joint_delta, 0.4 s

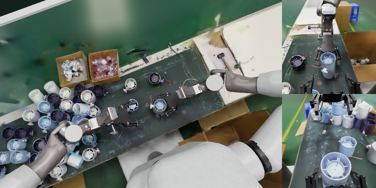R joints 65 71 -117 -106 42 -25 27, 263 -98 76, 5 91 -42, 100 -6 1, 70. L joints -82 63 122 -116 -54 -16 -28, 270 14 167, -5 -94 -34, -100 6 0, 70. Camera 152 48 983, 21 -9 -97, -40 -91 0

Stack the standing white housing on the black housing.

R516548502496510485550501 L500500500500500500500501
